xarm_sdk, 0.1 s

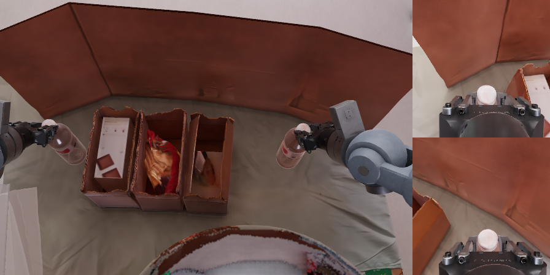R 448 -212 244, 50 21 -84, 38 -93 0, 34. L 463 387 240, 53 -10 -84, -17 -98 1, 33. Camera 78 17 1186, 35 0 -94, -1 -100 0
right.set_servo_cartesian([448.1, -212.2, 244.1, -179.8, -32.7, 22.2])
right.set_gripper_position(277)
left.set_servo_cartesian([462.9, 387.3, 240.4, 179.2, -32.5, -9.5])
left.set_gripper_position(275)

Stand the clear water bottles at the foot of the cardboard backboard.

right.set_servo_cartesian([507.9, -186.7, 243.8, -180.6, -33.0, 16.1])
right.set_gripper_position(0)
left.set_servo_cartesian([520.5, 388.6, 242.8, 179.8, -33.2, -1.3])
left.set_gripper_position(0)
